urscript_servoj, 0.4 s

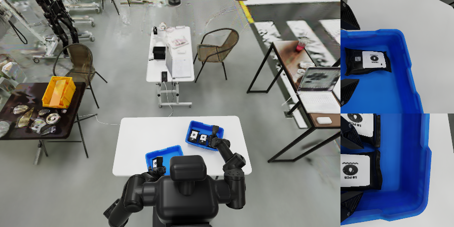R joints -37 -22 41 -45 -69 29 -32, 542 -327 32, 42 -22 -88, -33 -94 8, 75. L joints 18 32 -29 -127 57 43 68, 277 182 140, 53 21 -82, 6 -98 -20, 83. Camera -133 47 1540, 55 1 -84, -3 -100 -2
servoj([-0.6408, -0.3910, 0.7204, -0.7837, -1.1957, 0.5059, -0.5670]) # right
rq_move(69) # right
servoj([0.3097, 0.5508, -0.5086, -2.2231, 0.9887, 0.7432, 1.1861]) # left
rq_move(48) # left

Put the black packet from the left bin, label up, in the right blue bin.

servoj([-0.5807, -0.4749, 0.6779, -1.0045, -1.2755, 0.5799, -0.6947]) # right
rq_move(68) # right
rq_move(50) # left
